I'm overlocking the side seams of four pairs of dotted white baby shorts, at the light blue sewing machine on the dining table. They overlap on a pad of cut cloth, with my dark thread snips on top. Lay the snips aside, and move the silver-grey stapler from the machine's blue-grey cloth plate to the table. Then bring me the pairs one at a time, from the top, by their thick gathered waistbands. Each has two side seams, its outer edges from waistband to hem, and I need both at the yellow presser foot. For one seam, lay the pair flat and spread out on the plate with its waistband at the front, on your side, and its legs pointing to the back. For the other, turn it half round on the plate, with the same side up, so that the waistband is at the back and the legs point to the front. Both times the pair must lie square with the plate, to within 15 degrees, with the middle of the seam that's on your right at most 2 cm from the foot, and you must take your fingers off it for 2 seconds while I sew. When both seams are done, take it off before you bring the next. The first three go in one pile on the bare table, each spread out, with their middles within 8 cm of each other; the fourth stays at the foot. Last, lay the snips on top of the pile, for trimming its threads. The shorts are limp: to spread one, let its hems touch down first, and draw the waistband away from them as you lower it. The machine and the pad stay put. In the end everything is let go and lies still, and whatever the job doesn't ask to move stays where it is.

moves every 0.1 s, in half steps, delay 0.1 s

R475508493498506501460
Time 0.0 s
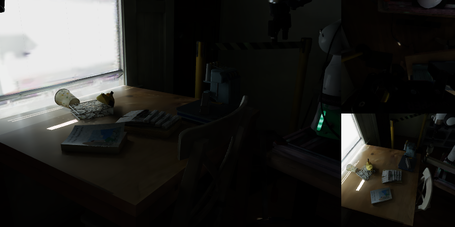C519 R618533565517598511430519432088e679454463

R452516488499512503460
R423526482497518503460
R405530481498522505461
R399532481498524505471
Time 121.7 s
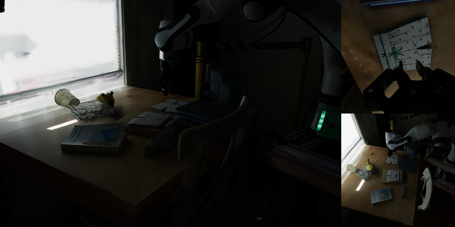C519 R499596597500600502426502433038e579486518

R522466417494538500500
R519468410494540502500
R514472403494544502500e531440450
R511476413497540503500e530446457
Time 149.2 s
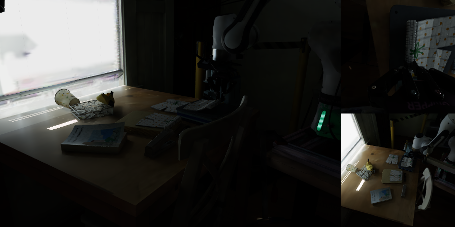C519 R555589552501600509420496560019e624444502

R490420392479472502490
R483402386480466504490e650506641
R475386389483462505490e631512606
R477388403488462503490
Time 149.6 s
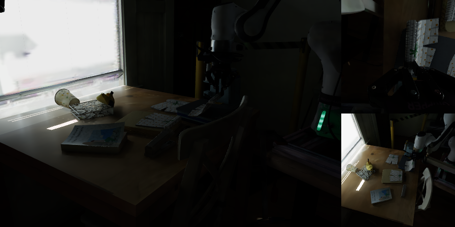C519 R551579538501600504412499547019e642441520

R485396417494464500490
R497430447497450499490
R509460475498436496490
R517484493500408496490
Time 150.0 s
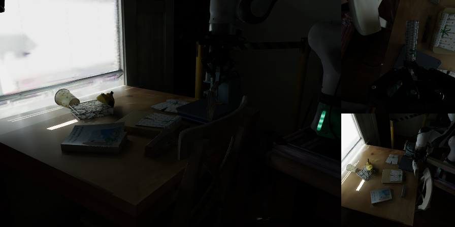C519 R546566526498600501404498526019e652443527

R517494499500386496490
R516498498500372496490e516520550
R516498496498364494490e515522552
R514498496498362494490
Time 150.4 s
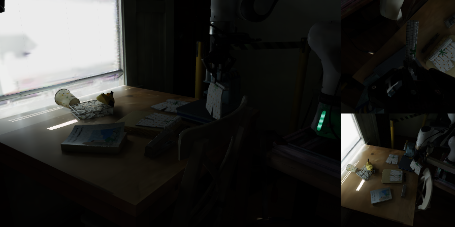C519 R547564526498600501404498471019e654444531

R514498496500360494490
R512498497500360496490
R511498495498358496490
R511500495498358494490e515540572
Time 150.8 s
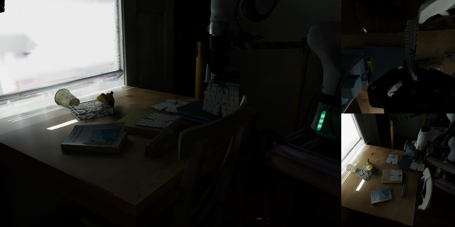C519 R547564526498600502446500416019e655447537

R511500495498360494490e513542573
R511502495498360494490
R509502496500360496490
R508504494498374496490
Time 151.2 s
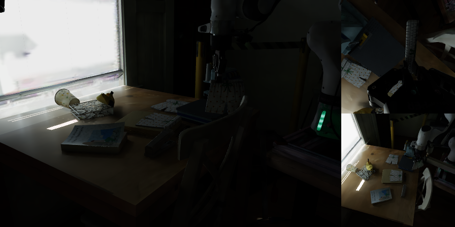C519 R547564526499600501514501401019e657451544

R507504495498392496490
R490512517497424497490e489538552
R473520539498450496490e473528539
R459526563498466496490
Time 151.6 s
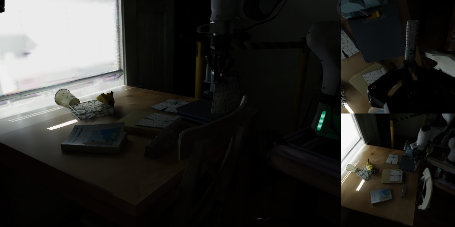C519 R547564527498600500561501421019e657455551

R448530574500474496490
R457526557501482497490
R454532556503484497490
R452540557503484497490
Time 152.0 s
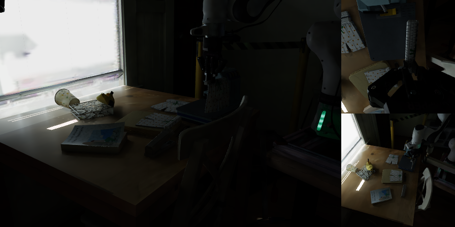C519 R541567536499600498570500428019e652458554

R459538547503488497490
R456550546504490498490
R454562545502492499490
R454570541502494499490
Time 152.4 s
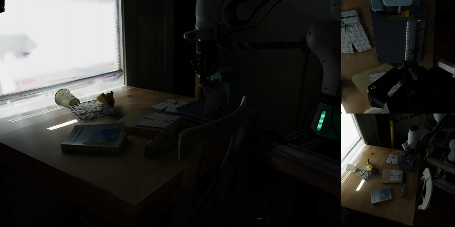C519 R535571544500600500573500432019e646460556

R452580540
R451586538
R453582533
R458580528
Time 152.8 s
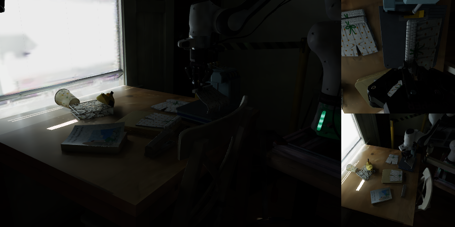C519 R530580551500600501574500433019e639464560

R462574522
R467568520
R473556513
R477548512
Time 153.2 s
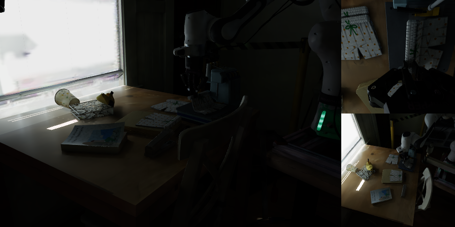C519 R526588556500600500574500433019e633470564

R480542510
R483540511
R486538508
R489536509
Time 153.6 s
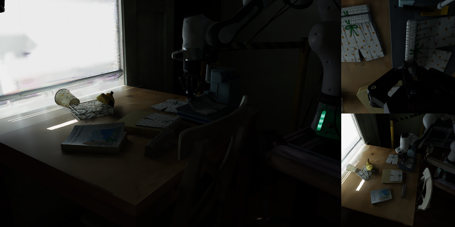C519 R524592558500600499574499433019e632473566

R491534510e488532518
R492532512e491532519
R493530509
R496528506
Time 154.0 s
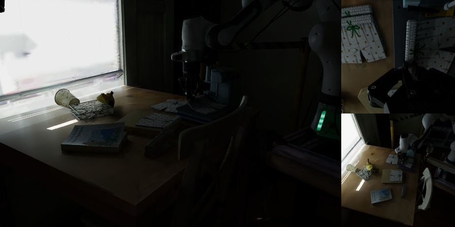C519 R524593560500600500574500433019e631475567

R499524503
R501522502
R501520502
R503520501
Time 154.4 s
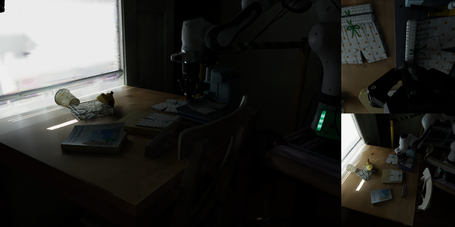C519 R523595560499600499574500433019e631477568

R503516501
R502510504
R503502503
R503498503
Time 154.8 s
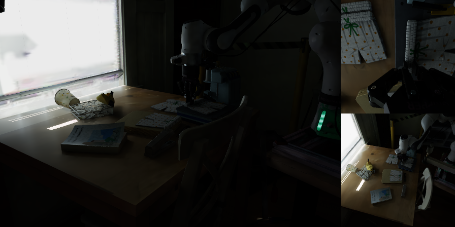C519 R523597560499600499575500434019e630479569

R503496503
R503496503
R503496503
R503496503
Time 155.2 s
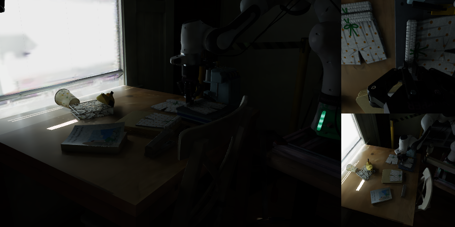C519 R523597560500600500575500434019e630479569

R504496500
R504496500
R504496500
R504496500
R504496500
R503496501
R503498501
R503498501
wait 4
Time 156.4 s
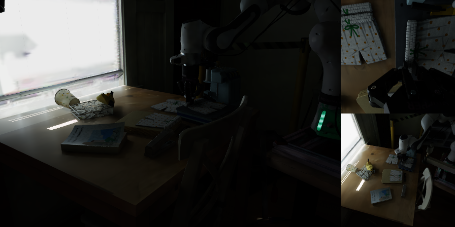C519 R523597560500600500575500433019e630479569

hold
hold
hold
hold
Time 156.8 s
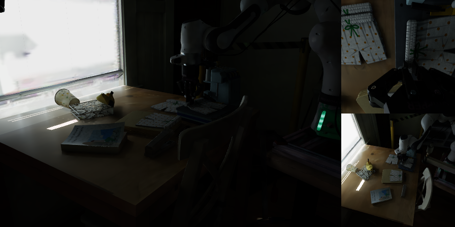C519 R523597560500600500575500434019e630478568

hold
R503500501498500501520
R503500501498500501520
R503500501498500501519
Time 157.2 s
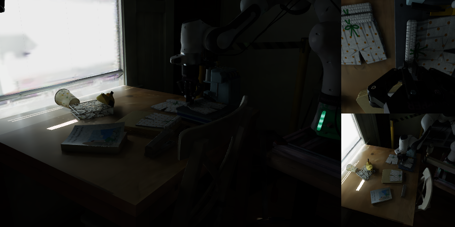C519 R523597560501600500575500433023e630478568

R497498497498500501511
R492482490
R489466489
R489450489
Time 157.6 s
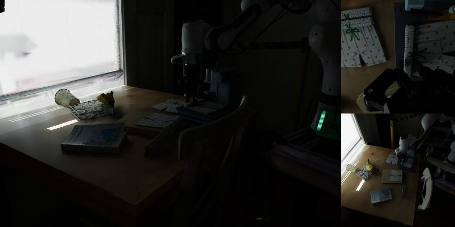C519 R524596561501600501574500433038e631477568

R490440491
R494454492
R497470493
R497486493
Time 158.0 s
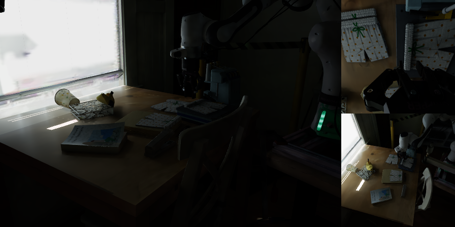C519 R523589561500600502575501433038e632475567

R499494492
R498496490
R498496490
R497496493
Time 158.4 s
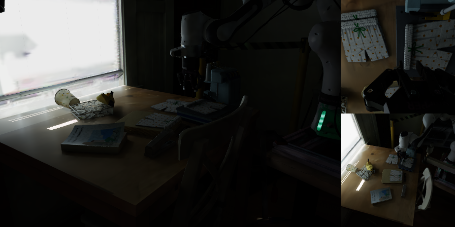C519 R523589561501600502575501433038e632474566

R496498495
R497498497
hold
hold
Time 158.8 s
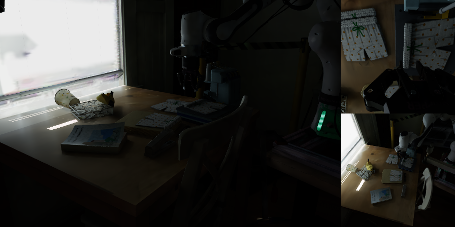C519 R523588560501600500575500433038e632474566

hold
R497502499
R497502499
R497502499
R497502499
R497502499
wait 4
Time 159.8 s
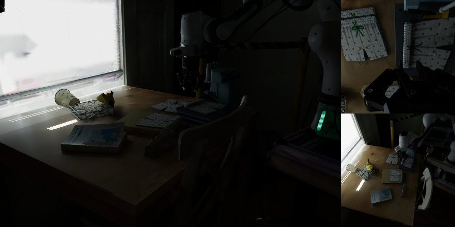C519 R523588560501600500574499433038e632474566

hold
hold
hold
hold
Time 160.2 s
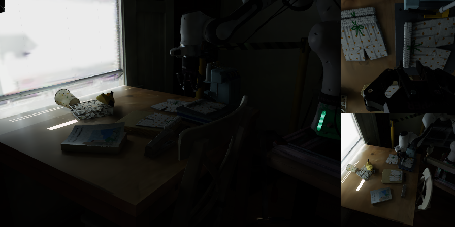C519 R523588560500600499574499433038e632475567

hold
hold
hold
hold
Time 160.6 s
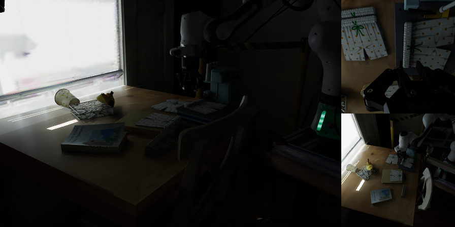C519 R523588560500600499575499433038e632475567

hold
hold
hold
R499516503
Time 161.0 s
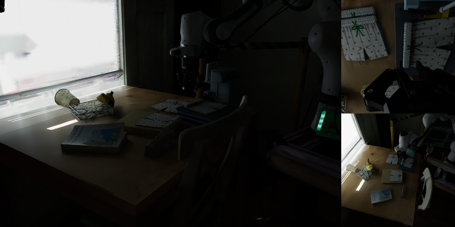C519 R523588560500600499575499433038e632475567

R499528503
R499530503
R498536501
R494536500
R491534499
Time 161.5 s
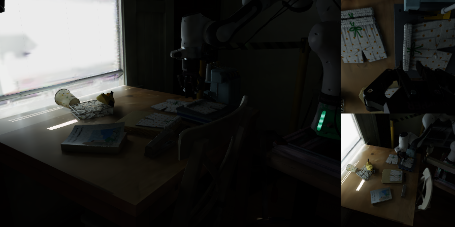C519 R524591560502600499575498434038e632476568

R489530500
R485526500
R485524500502504506500
R483526501500504506500
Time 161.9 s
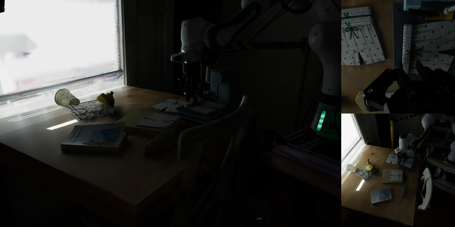C519 R525594560503600499575497434038e631478568

R483526501500504506500e490520508
R485522500500506506500
R484518498500506506500
R484514498500506504500
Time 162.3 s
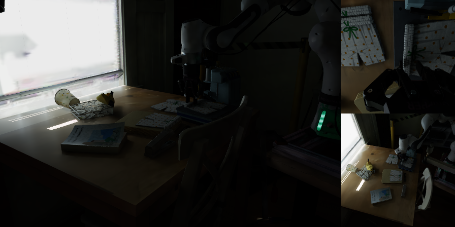C519 R525597561502600499575498434038e631479569

R485510500502504504500
R487508499502504504500
R487508499502504504500
R488508498
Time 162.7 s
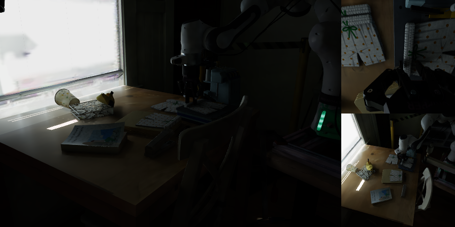C519 R524597561502600499575498434038e631480570

R491506499
R494502500
hold
hold
